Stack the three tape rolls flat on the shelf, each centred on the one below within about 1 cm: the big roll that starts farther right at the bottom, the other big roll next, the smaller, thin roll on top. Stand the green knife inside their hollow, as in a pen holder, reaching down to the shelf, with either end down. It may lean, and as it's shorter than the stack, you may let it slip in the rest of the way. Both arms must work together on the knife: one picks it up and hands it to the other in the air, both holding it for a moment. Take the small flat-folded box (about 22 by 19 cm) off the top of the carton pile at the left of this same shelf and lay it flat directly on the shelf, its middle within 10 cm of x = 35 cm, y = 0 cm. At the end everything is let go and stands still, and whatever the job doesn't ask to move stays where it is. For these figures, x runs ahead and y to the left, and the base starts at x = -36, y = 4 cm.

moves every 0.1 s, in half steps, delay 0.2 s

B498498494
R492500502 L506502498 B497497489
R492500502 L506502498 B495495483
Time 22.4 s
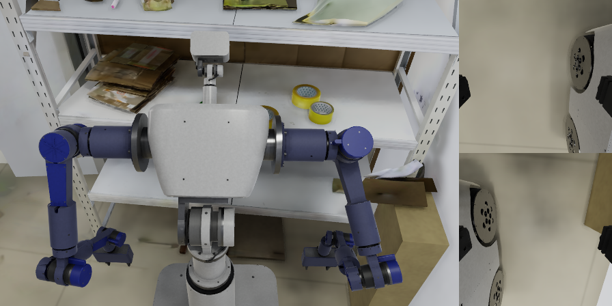C543 R593880474502599514600499496082e592755394 L377880482501599514600499495082e369754403

R496500500 L504502498 B494494481
B494494479
B494493479
B494493478
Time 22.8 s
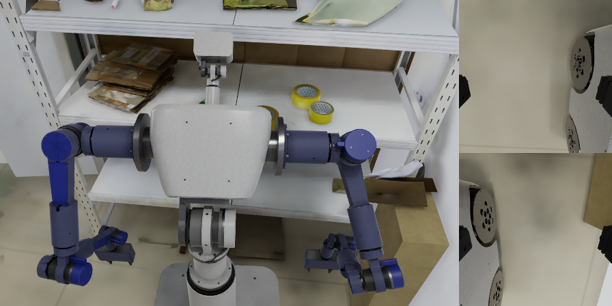C543 R595880470502599514600499494082e592755391 L379880483502599514600500492082e370754404

B493493478
B493493478
B493494479
B493494479
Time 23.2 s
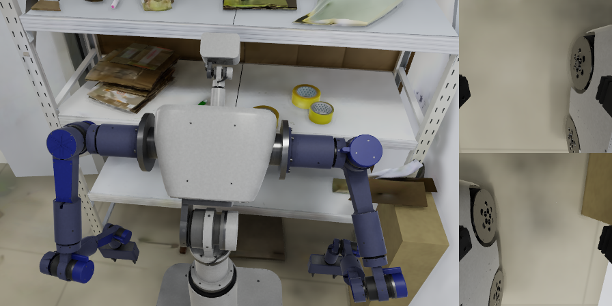C543 R598880464503599514599499490082e592755385 L383880486502599514599500488082e371754407

B494494479
B494493479
B494493478
B493493478
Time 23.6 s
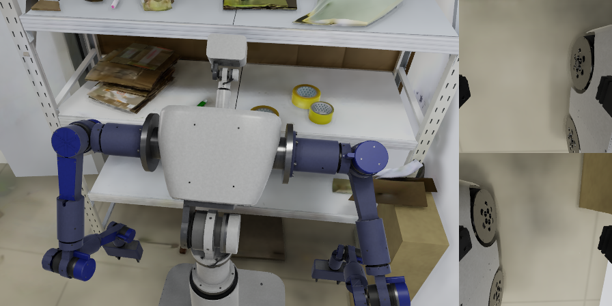C543 R601880458503599514599499486082e592755378 L387880488503599514599500484082e371754410

B493494478
B493494478
B494494479
B494493479
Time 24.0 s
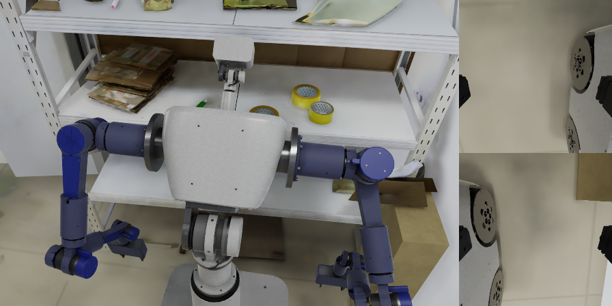C543 R604880451504599514598499482082e592755372 L391880490503599514598500480082e373754413

B494493479
B494493479
B493493478
B493493478
